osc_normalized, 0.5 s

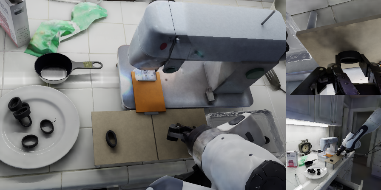R 653 -94 94, 52 -13 -84, 23 97 -1, 38. Camera 457 198 709, 41 -27 -87, -12 -96 25

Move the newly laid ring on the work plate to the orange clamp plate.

[0.359, 0.364, 0.077, 0.007, 0.000, 0.262, 0.99]
